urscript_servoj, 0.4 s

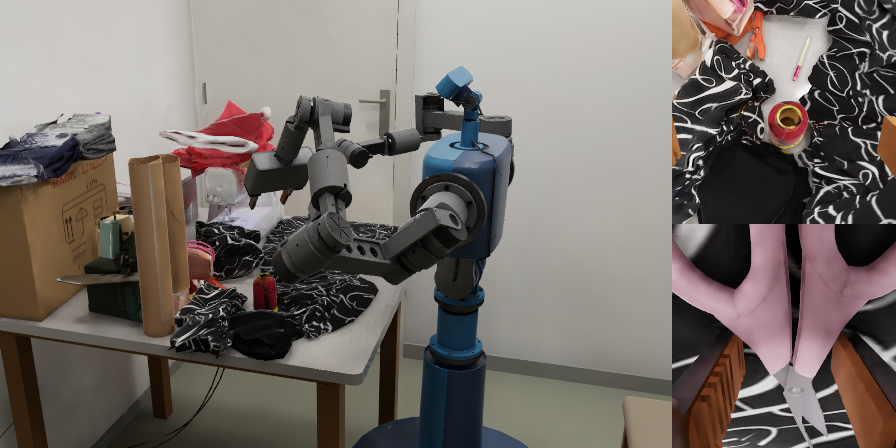R joints -3 64 -82 -102 -70 27, 504 -211 21, 30 18 -94, -51 86 0, 31. L joints -48 31 -110 -117 84 -20, 385 275 300, 47 -36 -80, -62 -78 -1, 68. Camera -337 1655 812, 35 -87 -34, -93 -38 0
servoj([-0.0552, 1.1192, -1.4266, -1.7777, -1.2240, 0.4722]) # right
rq_move(140) # right
servoj([-0.8388, 0.5386, -1.9220, -2.0386, 1.4679, -0.3563]) # left
rq_move(0) # left

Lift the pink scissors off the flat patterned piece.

servoj([-0.0064, 1.1193, -1.4282, -1.7343, -1.2514, 0.4653]) # right
rq_move(255) # right
servoj([-0.8144, 0.5496, -1.9258, -2.0494, 1.4268, -0.3218]) # left
rq_move(4) # left
